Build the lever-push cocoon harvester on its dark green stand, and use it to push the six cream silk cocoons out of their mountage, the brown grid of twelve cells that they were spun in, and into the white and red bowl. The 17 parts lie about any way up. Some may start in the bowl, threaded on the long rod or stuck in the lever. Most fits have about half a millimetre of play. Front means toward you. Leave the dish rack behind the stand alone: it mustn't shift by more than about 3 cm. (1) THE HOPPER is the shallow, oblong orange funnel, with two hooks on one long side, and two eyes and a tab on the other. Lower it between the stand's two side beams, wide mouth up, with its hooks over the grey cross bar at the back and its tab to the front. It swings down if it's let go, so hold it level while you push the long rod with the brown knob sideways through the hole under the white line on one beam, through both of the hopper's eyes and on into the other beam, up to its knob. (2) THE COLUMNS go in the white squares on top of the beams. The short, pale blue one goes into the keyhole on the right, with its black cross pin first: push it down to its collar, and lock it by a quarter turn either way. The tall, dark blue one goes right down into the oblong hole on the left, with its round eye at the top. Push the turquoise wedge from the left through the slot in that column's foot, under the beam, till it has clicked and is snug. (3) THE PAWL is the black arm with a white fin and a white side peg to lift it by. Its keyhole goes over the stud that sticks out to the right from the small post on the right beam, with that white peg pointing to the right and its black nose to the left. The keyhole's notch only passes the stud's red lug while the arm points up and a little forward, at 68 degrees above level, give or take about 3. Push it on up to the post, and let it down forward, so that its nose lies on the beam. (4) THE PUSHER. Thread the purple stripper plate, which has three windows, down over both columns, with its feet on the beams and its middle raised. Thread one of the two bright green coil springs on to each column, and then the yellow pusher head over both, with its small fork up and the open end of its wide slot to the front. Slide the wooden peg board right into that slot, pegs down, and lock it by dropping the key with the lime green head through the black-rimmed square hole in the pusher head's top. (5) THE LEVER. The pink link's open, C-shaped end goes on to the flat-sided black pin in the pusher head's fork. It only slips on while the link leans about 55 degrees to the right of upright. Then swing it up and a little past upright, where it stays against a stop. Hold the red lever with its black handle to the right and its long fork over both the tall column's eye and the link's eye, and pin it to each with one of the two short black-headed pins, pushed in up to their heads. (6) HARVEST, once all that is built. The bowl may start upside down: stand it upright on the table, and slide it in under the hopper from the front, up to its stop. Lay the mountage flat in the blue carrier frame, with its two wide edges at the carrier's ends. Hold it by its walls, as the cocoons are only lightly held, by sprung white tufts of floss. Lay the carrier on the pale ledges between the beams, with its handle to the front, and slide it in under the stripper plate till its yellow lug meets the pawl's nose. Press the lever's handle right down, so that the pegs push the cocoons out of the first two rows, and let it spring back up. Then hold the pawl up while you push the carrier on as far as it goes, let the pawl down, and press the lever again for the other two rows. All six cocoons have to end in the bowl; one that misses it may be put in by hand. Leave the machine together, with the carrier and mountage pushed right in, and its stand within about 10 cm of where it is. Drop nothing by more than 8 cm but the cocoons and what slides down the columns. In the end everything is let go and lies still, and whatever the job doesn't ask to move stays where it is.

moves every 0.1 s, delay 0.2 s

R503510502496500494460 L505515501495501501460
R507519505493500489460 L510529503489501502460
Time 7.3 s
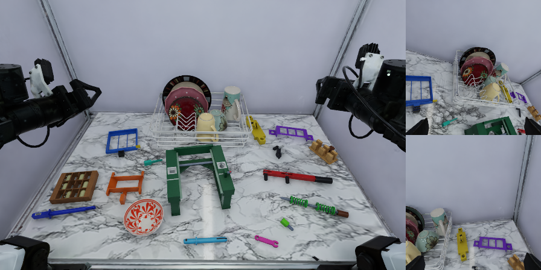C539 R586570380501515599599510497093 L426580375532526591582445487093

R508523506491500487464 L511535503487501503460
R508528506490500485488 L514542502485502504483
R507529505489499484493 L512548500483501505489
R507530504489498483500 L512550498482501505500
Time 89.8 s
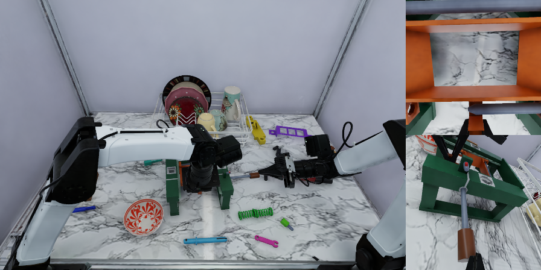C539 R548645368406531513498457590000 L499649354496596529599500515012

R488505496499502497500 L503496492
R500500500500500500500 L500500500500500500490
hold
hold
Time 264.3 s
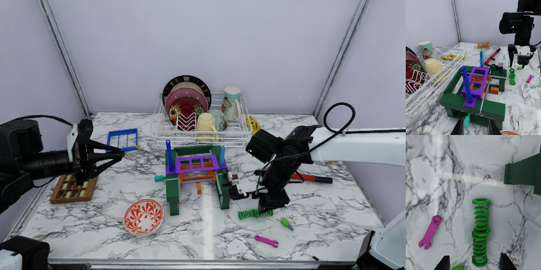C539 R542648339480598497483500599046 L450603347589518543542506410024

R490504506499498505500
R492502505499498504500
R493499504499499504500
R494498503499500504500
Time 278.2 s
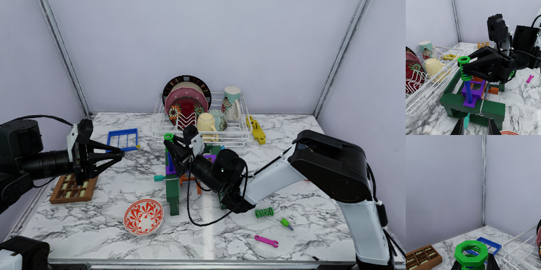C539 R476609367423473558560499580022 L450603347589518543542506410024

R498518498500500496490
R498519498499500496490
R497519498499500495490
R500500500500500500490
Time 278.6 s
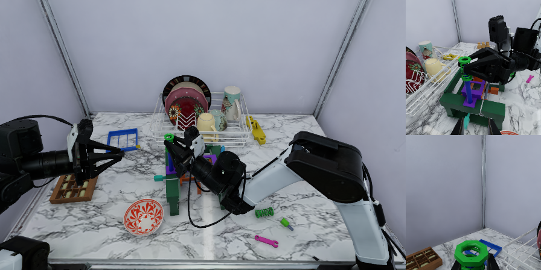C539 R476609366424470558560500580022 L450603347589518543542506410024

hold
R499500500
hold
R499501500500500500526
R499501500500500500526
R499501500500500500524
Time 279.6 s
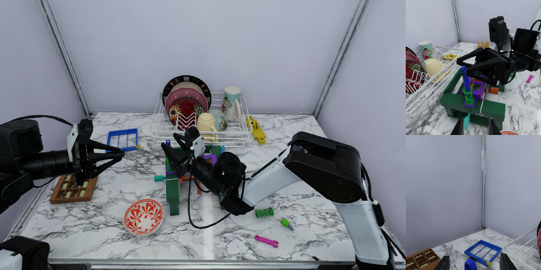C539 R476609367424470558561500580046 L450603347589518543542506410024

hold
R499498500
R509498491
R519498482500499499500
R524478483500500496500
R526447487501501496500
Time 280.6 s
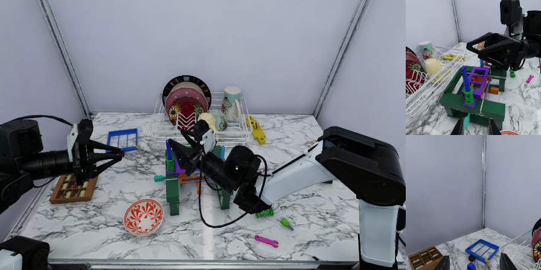C539 R483596361423471557560499580046 L450603347589518543542506410024

R527507504495504466500
R532510502496503465500
R533517501496502465500
R530530500496501464500
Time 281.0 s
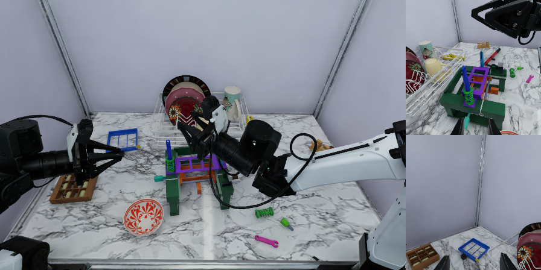C539 R491585360422483560562490578046 L450603347589518543542506410024

R528537499495499463500
R528538497495498465500
R530533496495497467500
R531529495496496469500
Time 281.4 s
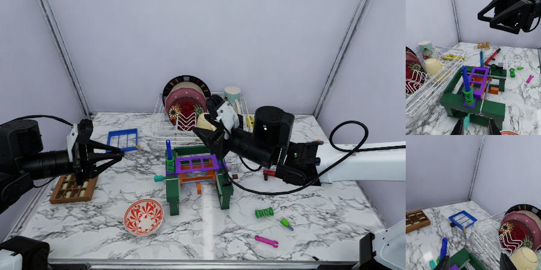C539 R499591361423510563559475577046 L450603347589518543542506410024

R532528494495496470500
R533529492495495470500
R534530491494494471500
R536531489493493471500
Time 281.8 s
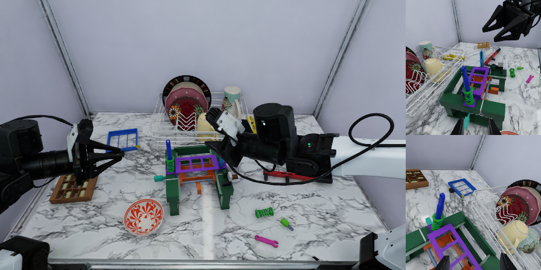C539 R507602360429536560549463579046 L450603347589518543542506410024

R537530489492493472500
R537529487491492473500
R537528485491492474500
R538528484490491474500
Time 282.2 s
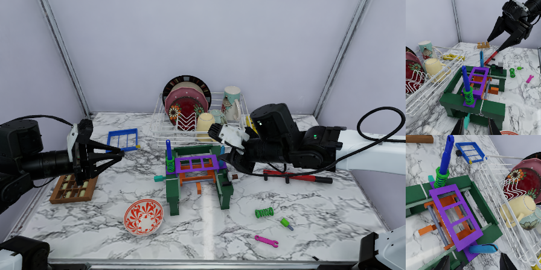C539 R516613359440558554535458584046 L450603347589518543542506410024

R538529483489491474500
R539530482487491474500
R538532481485491474500
R539534480484490474500
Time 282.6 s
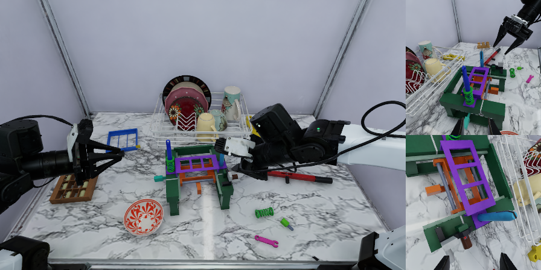C539 R525621356453575546520458589046 L450603347589518543542506410024

R539534478483490475500
R539532477482489476500
R538530476481489477500
R535529477480490479500
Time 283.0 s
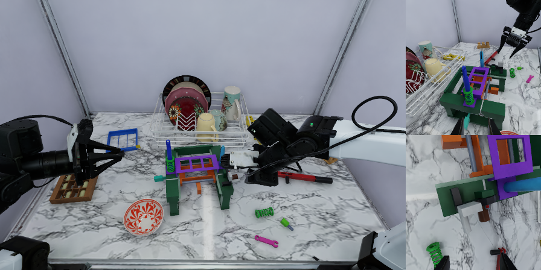C539 R535631352470590533505467594046 L450603347589518543542506410024

R532527478481491481500
R528522479483492484500
R521512483487494490500
R517509485489495493500
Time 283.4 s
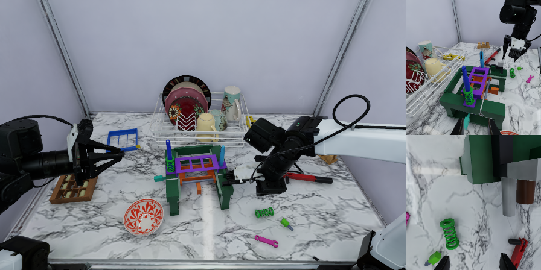C539 R543641348487598517492482598046 L450603347589518543542506410024

R515508487490496494500
R514511487490497494500
R514512487490497494500
R514511487491497494500
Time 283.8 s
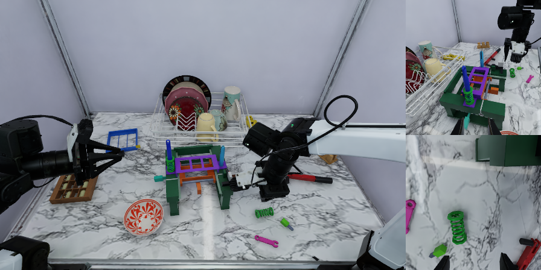C539 R546644346494599510487489599046 L450603347589518543542506410024

R515510486491497495500
R516511486490498494500
R517513485490498494500
R516512485490499494500
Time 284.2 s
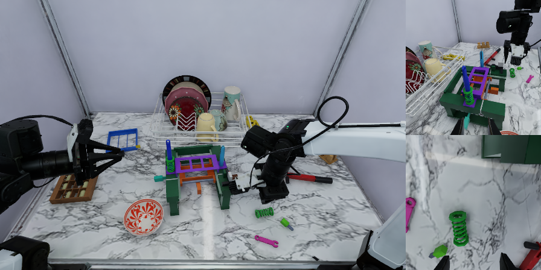C539 R546646346496600509486491599046 L450603347589518543542506410024

R515509485491499495500
R513505486492499496500
R513504486493499497500
R513504486493499497500
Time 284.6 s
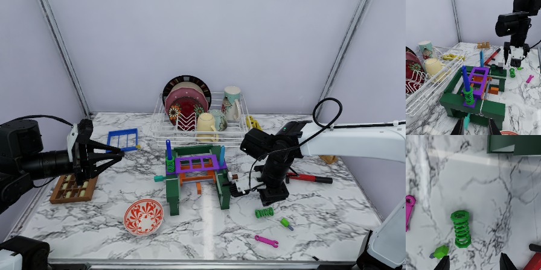C539 R547648345498600507485493599046 L450603347589518543542506410024

R513504487493499497500
R511502489494499497500
R507500492496499498500
R504499495497500499500
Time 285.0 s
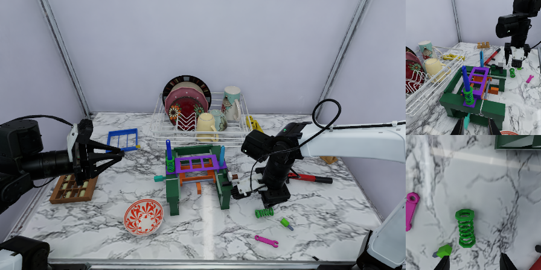C539 R549649344499600504484496599046 L450603347589518543542506410024

R502499497
hold
hold
hold
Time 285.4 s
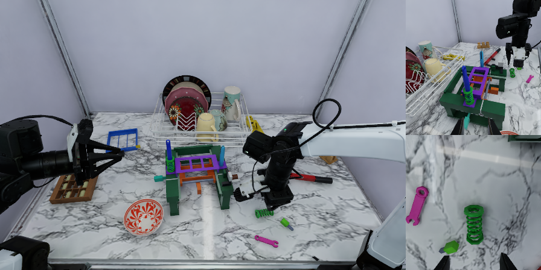C539 R551649342501600500484500599046 L450603347589518543542506410024

R499499501
R499499501
R499499501
R499499501
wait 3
R501512503501498500500
R502522505501497499500
R502523505501496499500
R499524507502497500500
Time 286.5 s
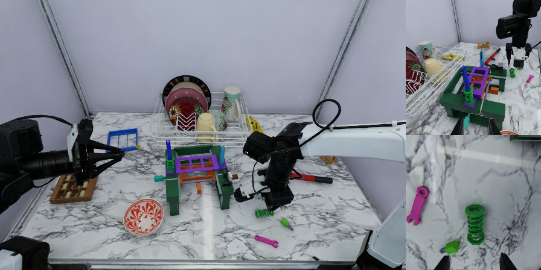C539 R551650342501600499484501599046 L450603347589518543542506410024

R497525507502497500500
R498526506
R499524506
R498520506
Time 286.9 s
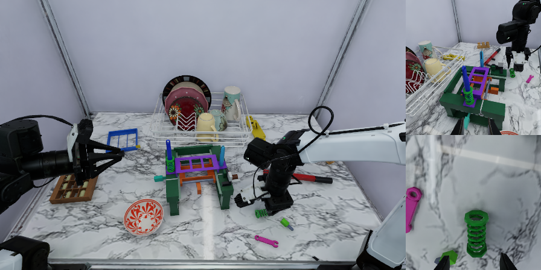C539 R552656342501600500482501598046 L450603347589518543542506410024

R498517506
R498516505
R499516504
R500516503
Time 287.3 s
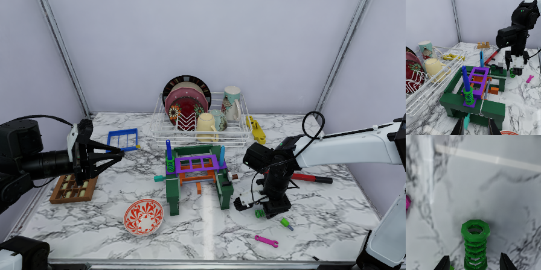C539 R552660342500600500481500598046 L450603347589518543542506410024

R500516503
R500513503
R500510503
R501508503
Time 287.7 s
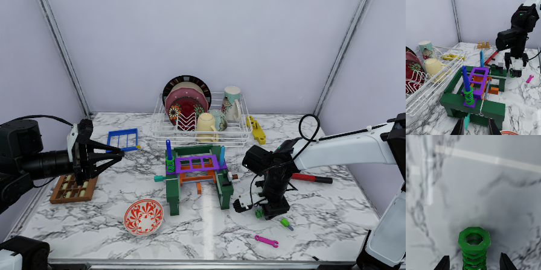C539 R551663342500600500481500598046 L450603347589518543542506410024

R501507502
R502508502
R502508502
R502507501
R501504501
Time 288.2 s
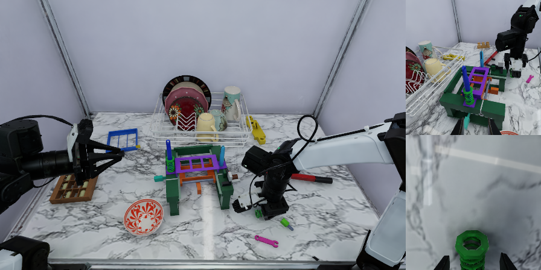C539 R551664343500600500481499598046 L450603347589518543542506410024

hold
hold
hold
hold
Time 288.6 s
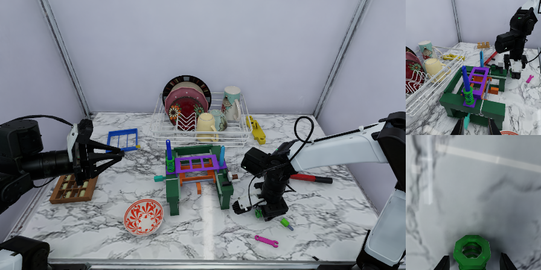C539 R551665343501600500481500598046 L450603347589518543542506410024

R500500500500500500460
R500500500500500500460
R500500500500500500468
R500500500500500500479
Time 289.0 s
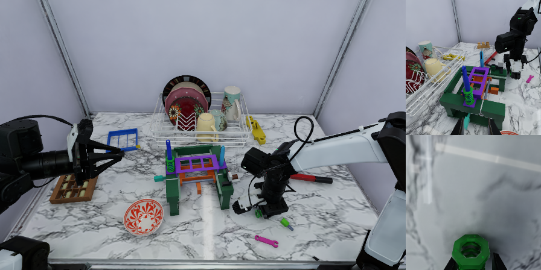C539 R551665343501600500481500598027 L450603347589518543542506410024

R500500500500500500479
R500500500500500500479
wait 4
R500492500
R500484500
R499474500
R497465502
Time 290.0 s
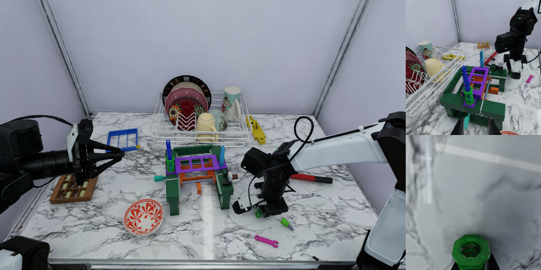C539 R552665343501600500481500598021 L450603347589518543542506410024

R493457505502502504490
R492454506502503506490
R489453505502505509490
R487452506502507511490
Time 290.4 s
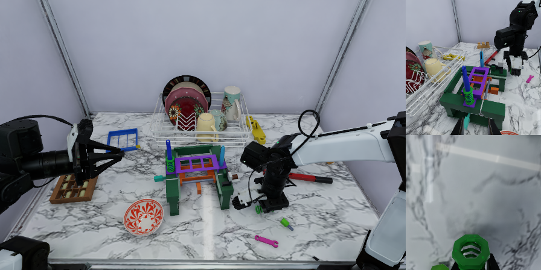C539 R551659344501600501481500598022 L450603347589518543542506410024

R483449506502510515490
R480446506502512518490
R477442507501513522490
R475438507501514525490
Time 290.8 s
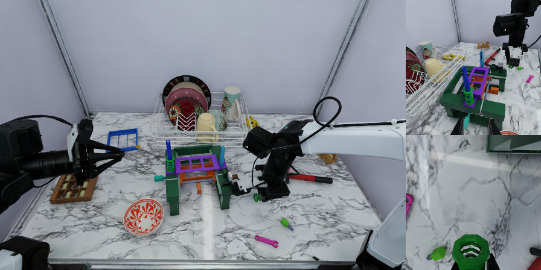C539 R547647347494600504485495599022 L450603347589518543542506410024

R474438507501514528490
R474439506501514529490
R473442505501513530490
R471442509502512532490
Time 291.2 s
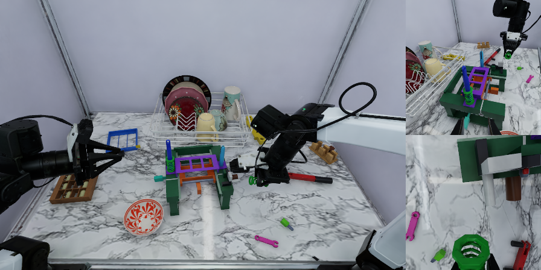C539 R542633350475596509498490599022 L450603347589518543542506410024

R468443512502511533490
R467443515503510535490
R466444516504508536490
R465445517504507537490
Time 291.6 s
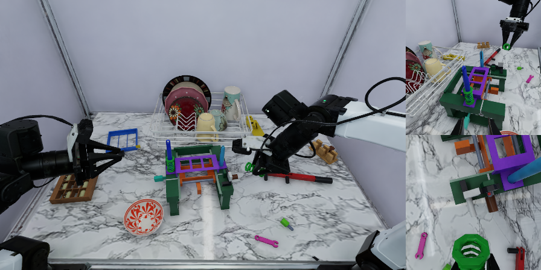C539 R537623352456589514512491599022 L450603347589518543542506410024

R466450517504505537490
R468455517503503536490
R468458518504501536490
R469456519505500537490
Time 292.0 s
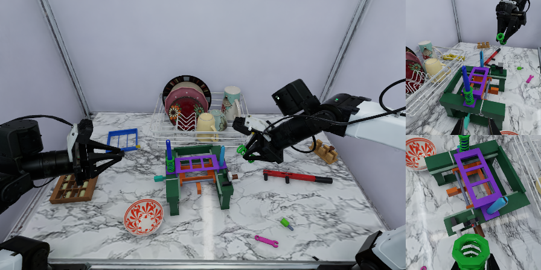C539 R530613357435573521523493597022 L450603347589518543542506410024

R470457519506498537490
R471457519507496538490
R474459518508494537490
R476464517509492535490
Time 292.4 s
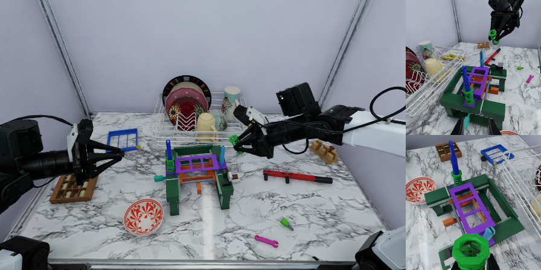C539 R523609363419554524528499596022 L450603347589518543542506410024

R480469515509490533490
R483470512510489531490
R487473508511488529490
R491475504512487527490
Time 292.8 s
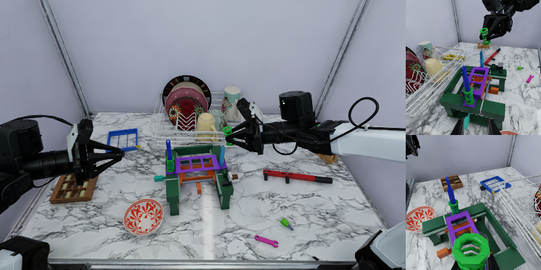C539 R518607370407530523525504597022 L450603347589518543542506410024

R494481500511489521490
R497484496510491516490
R498483493509493512490
R499486493508495509490
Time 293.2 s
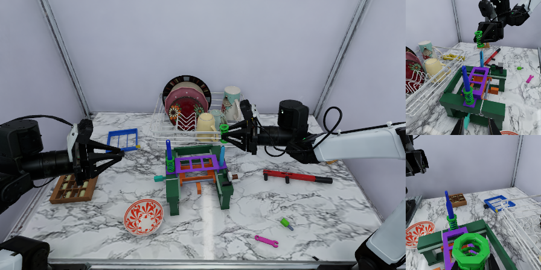C539 R515609374402511517518504598022 L450603347589518543542506410024

R500490495506496507490
R501496495504497505490
R501496496503497504490
R501497496503497503490
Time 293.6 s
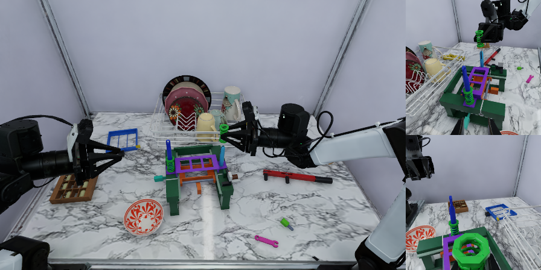C539 R515609373401504515515500599022 L450603347589518543542506410024

R501497497503498503490
R501499497502498503490
R501498497502498503490
R501495497502498503490
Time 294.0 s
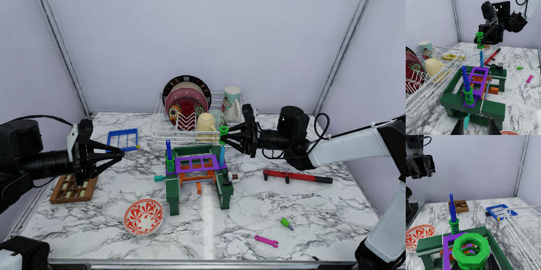C539 R515610373401504514514499599022 L450603347589518543542506410024

R501493497502498503490
R501492497502498503490
R501492496502498503490
R501493496502498503490
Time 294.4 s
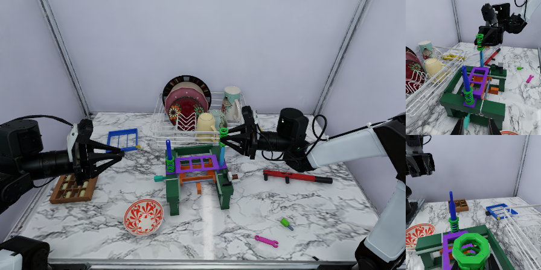C539 R515611373401504514514499599022 L450603347589518543542506410024

R501494497501498502490
R501495498
R501496499
R500497500
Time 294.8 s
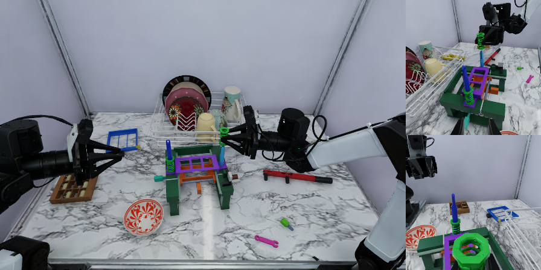C539 R515610372401502513513498599022 L450603347589518543542506410024

R500498500
R500498500
R500498500
R500498500
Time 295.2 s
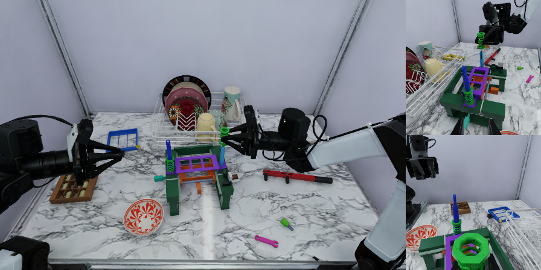C539 R515610372401501512512498599022 L450603347589518543542506410024

R500498500
R500498500
R500498500
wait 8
R498501499
R497503498
R497506499
R497508500
R497511500
R497514500
R497516500
R497520500
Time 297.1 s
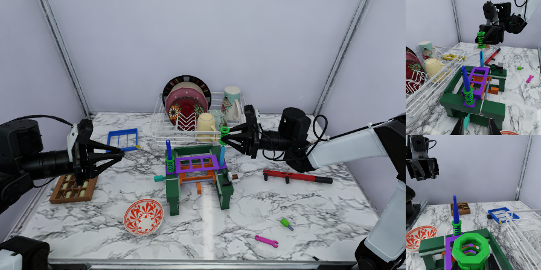C539 R515609372401501512512498599022 L450603347589518543542506410024

R497523500
R498522500
R498522499
R498522499
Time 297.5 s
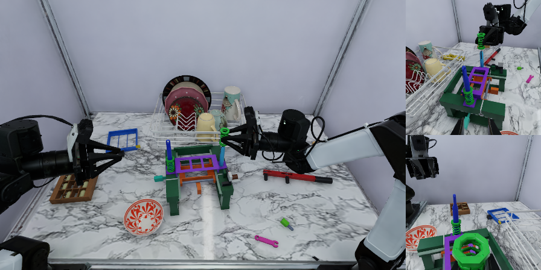C539 R515611372401500512512497599022 L450603347589518543542506410024

R498522499
R497522500
R498522500
R498521500
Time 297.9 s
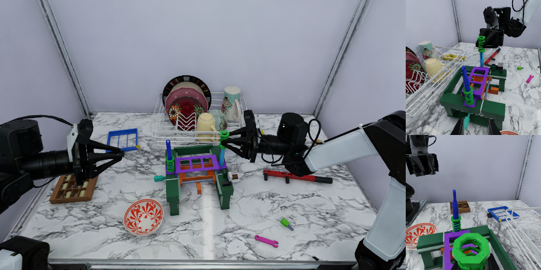C539 R515613372401500512512497599022 L450603347589518543542506410024

R498522499
R498522499
R498521499
R498522499
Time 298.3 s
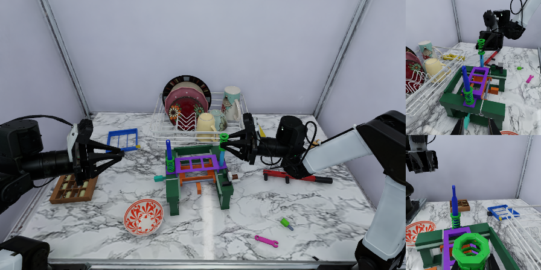C539 R515616372401500512512497599022 L450603347589518543542506410024

R498521499
R499521499
R499521498
R499522498
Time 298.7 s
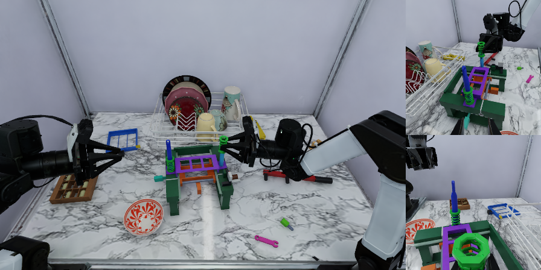C539 R515618372401500512512497599022 L450603347589518543542506410024

R499521498
R498522499
R499522499
R499521499
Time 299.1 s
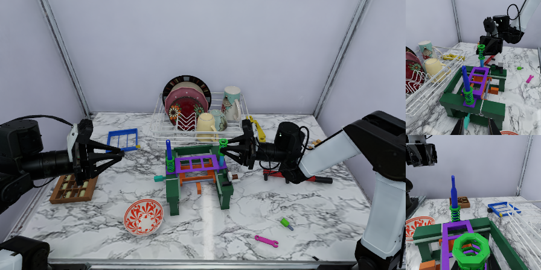C539 R515621372401500512512497599022 L450603347589518543542506410024

R499518498
R499515498
R499513498
R499513498
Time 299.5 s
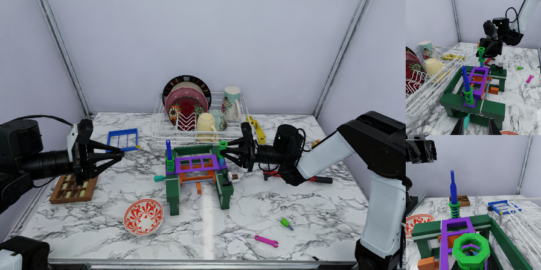C539 R515623372401500512512497599022 L450603347589518543542506410024

R499514498
R499513498
R499508499
R499502499
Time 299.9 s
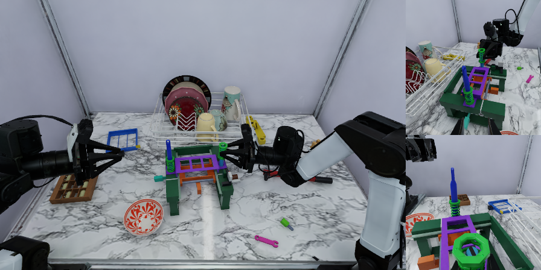C539 R515625372401501512512498599022 L450603347589518543542506410024

R498499499
hold
hold
hold
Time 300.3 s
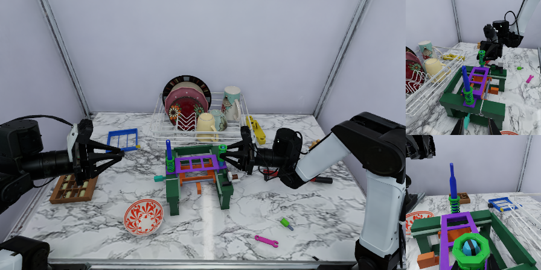C539 R515627372401501513513498599022 L450603347589518543542506410024

hold
R500500500500500500540
R501500501500500500540
R501500501500500500540
R502500501500500500508
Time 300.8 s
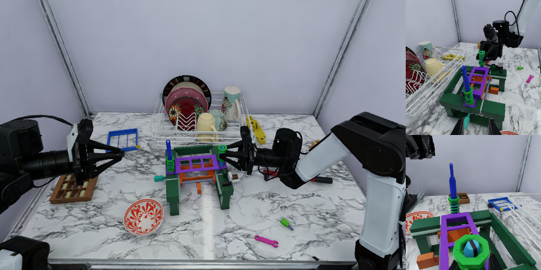C539 R515627372401501513513498599041 L450603347589518543542506410024

R513500500
R525500499
R537493499499503499500
R545481501499506500500
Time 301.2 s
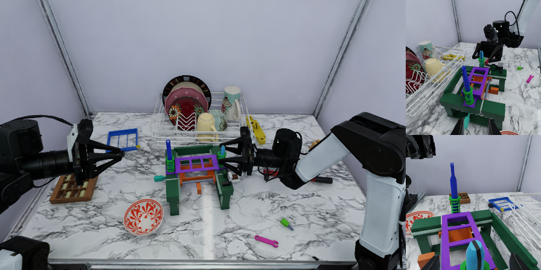C539 R515628371401502513513499599065 L450603347589518543542506410024

R541473505499512499500
R534475508496516498500
R529493514491520496500
R529508521488524494500
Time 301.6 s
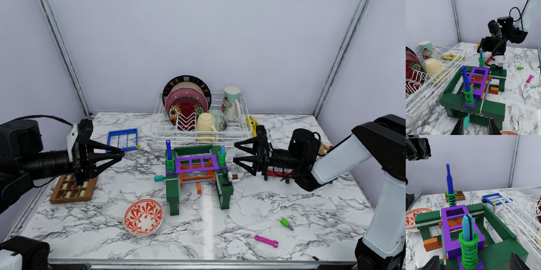C539 R528622371402502522522500598065 L450603347589518543542506410024

R532520526486527493500
R536523529486529493500
R539523530487529493500
R540522531488530493500
